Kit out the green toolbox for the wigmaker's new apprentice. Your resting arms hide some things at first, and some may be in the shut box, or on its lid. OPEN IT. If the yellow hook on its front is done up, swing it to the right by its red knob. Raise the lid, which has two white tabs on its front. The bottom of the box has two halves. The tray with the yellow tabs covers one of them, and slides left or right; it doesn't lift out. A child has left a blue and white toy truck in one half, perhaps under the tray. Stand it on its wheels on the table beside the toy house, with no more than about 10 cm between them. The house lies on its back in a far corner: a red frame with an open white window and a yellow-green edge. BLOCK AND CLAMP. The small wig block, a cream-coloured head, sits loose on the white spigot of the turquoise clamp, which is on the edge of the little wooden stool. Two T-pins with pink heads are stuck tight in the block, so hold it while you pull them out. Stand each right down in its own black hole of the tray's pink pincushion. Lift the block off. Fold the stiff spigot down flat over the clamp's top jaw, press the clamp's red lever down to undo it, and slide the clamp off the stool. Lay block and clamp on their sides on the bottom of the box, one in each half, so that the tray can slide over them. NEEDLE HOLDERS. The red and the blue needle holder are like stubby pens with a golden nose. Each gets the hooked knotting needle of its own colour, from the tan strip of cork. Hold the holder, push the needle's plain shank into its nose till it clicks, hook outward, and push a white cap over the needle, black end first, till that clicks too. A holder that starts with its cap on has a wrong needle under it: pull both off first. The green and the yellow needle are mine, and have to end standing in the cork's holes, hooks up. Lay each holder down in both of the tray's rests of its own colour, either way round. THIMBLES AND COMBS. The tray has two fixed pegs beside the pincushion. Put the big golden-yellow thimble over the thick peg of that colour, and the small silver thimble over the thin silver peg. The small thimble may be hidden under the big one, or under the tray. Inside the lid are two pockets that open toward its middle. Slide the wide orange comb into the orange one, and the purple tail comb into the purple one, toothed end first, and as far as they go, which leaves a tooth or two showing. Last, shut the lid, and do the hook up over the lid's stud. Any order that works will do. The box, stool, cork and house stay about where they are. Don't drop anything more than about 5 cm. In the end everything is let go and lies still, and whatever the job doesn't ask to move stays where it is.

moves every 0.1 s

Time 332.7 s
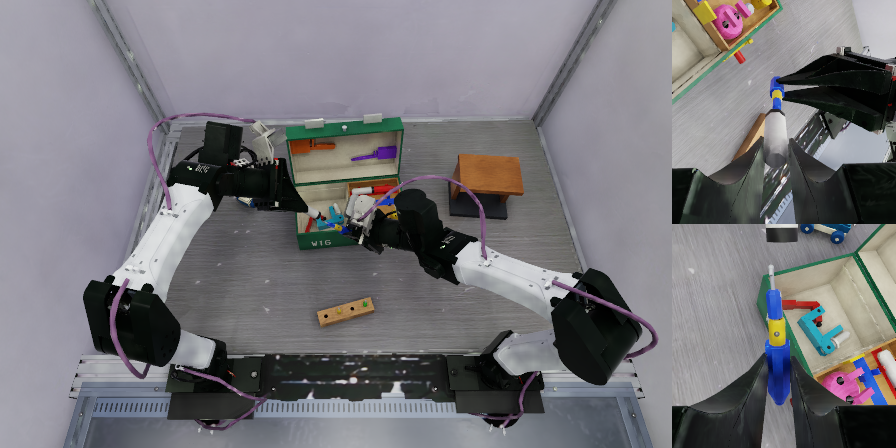C560 R501695358415537538531476592016 L479675360578557525562431463016

hold
L499502500
L499502500
L499502500
L499502500
L499502500
L499502500
L499502500
L499502500
L500503498
L501504496
L503505495
L504507495
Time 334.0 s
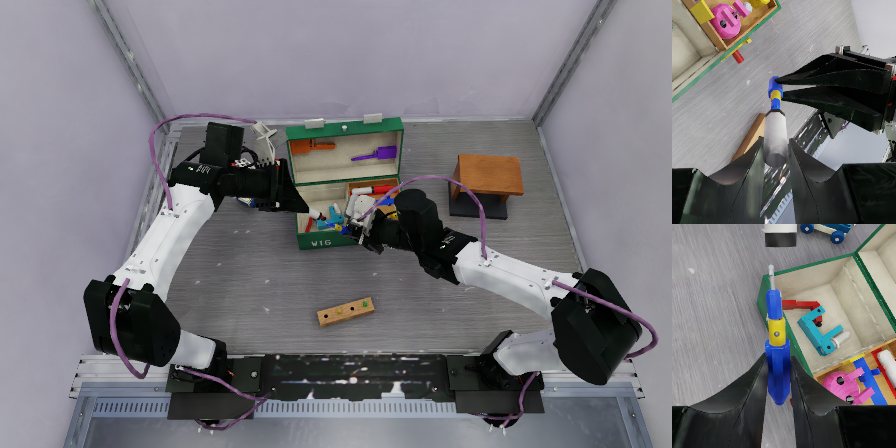C560 R501695358415537538531476592016 L480676359579557524562430463016

L503506496
L501504498
L500502499
L499502499
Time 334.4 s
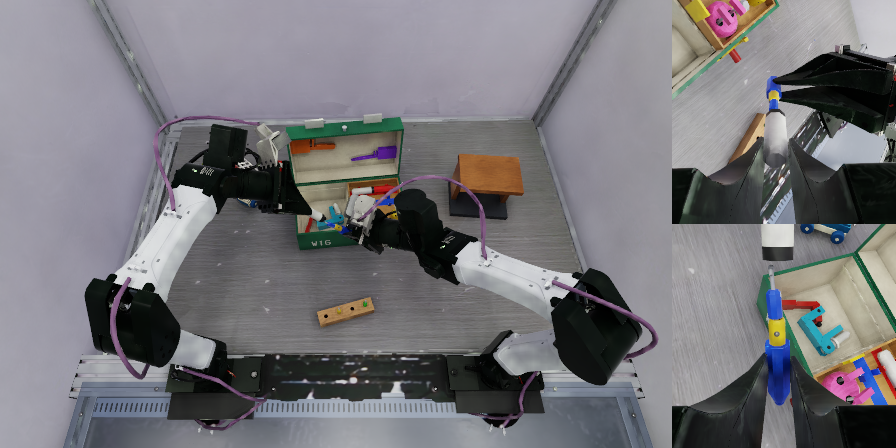C560 R501695358415537538531476592016 L481677359579556524561430463016

L498502498
L498503498
L498503498
L498502498
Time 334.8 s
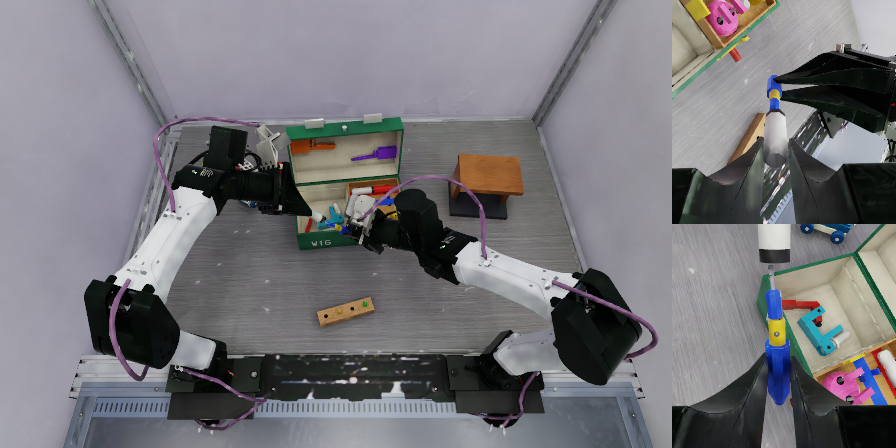C560 R501695358415537538531476592016 L481677358579557524562430463016

hold
hold
hold
hold
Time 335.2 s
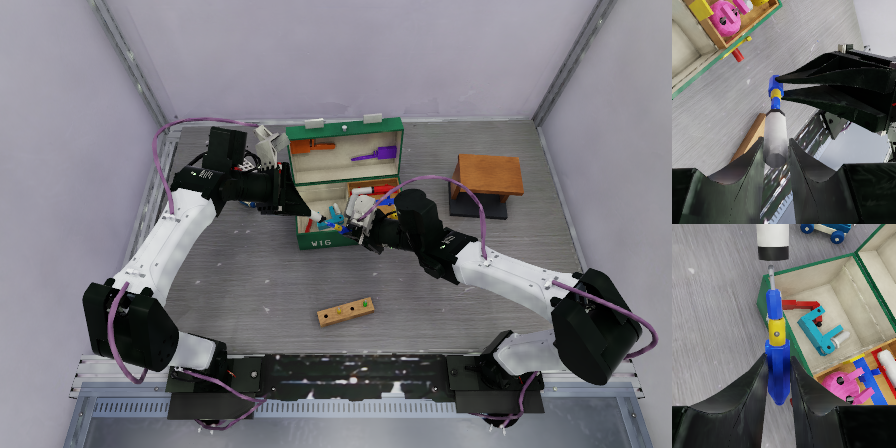C560 R501695358415537538531476592016 L481677358578557525562431463016

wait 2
L501501500
L502502500
L502502500
L501502500
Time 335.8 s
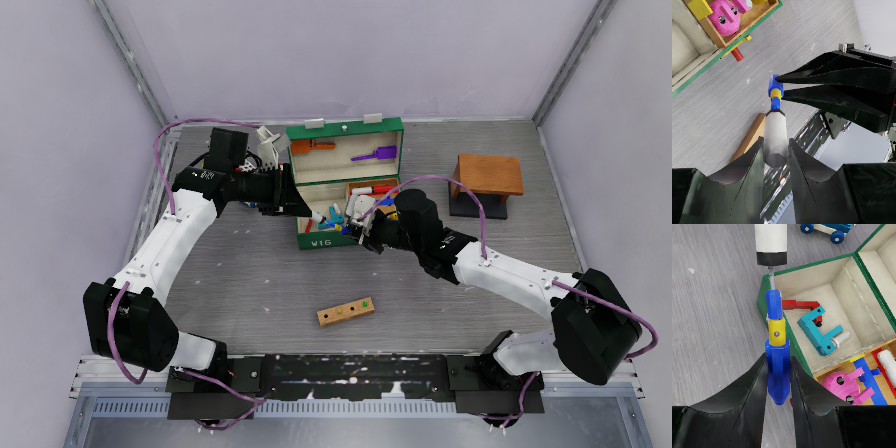C560 R501695358415537538531476592016 L481678358578557525562431463016

L502503501
L503504501
L505505500
L506505500
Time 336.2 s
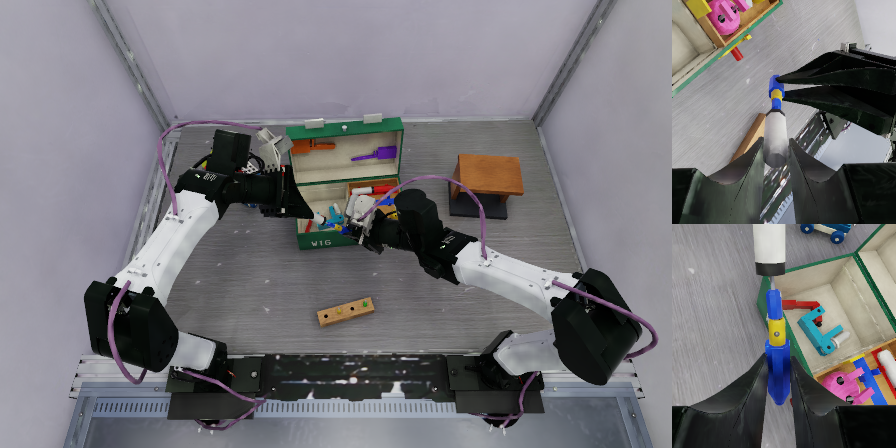C560 R501695358415537538531476592016 L482679358578557524562431464016

L504503501
L502500502
L500499503
L500499502
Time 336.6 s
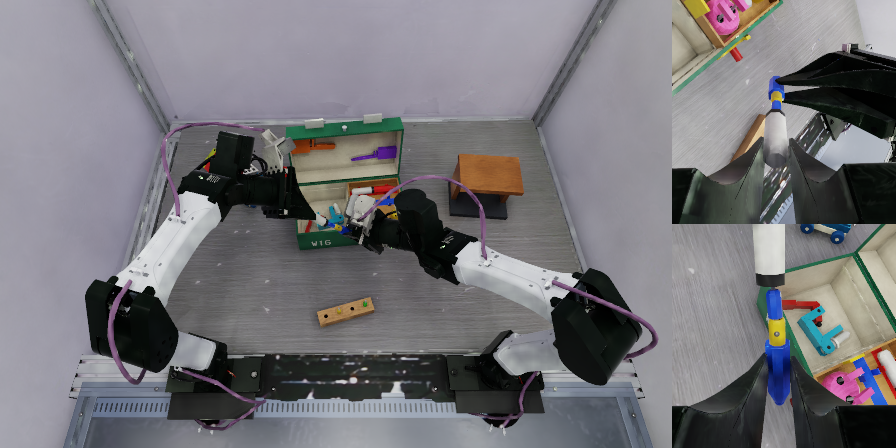C560 R501695358415537538531476592016 L483680358578557524562431464016

L501500502
L502501501
L503503501
L504504500
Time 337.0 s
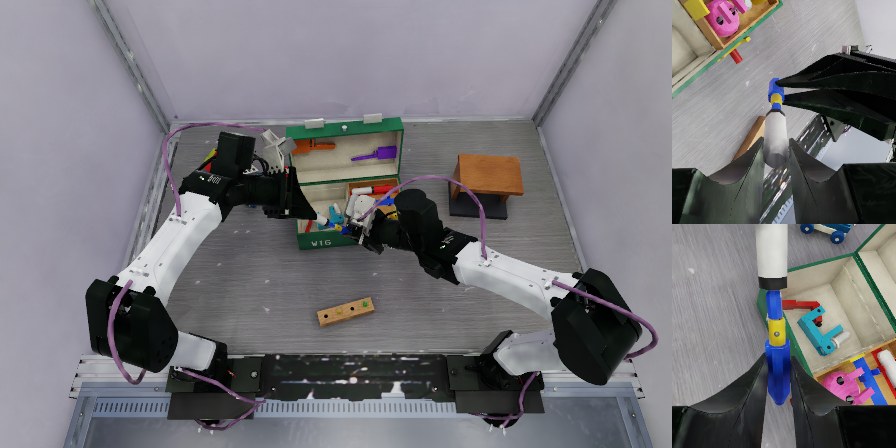C560 R501695358415537538531476592016 L483680358578557525562431464016

L505505500
L506506501
L507506501501499499490
L508506501
